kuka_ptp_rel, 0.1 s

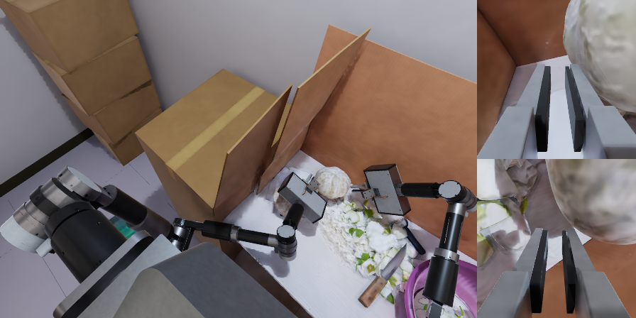R joints 155 -88 -111 -45 54 92 -138, 656 -71 87, 8 59 -81, 34 74 58, 8. L joints -101 -104 155 -90 61 84 -48, 587 71 101, 92 16 -37, 3 -94 -34, 8. Camera 72 -11 882, 44 36 -83, 64 -77 0

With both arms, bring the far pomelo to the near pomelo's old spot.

R: PTP_REL {A1 -0.47, A2 -0.77, A3 2.86, A4 -0.45, A5 -1.90, A6 3.43, A7 1.94}
R: GRIP(9.2)
L: PTP_REL {A1 1.43, A2 1.33, A3 0.57, A4 -2.28, A5 1.40, A6 -1.92, A7 -3.55}
L: GRIP(8.6)
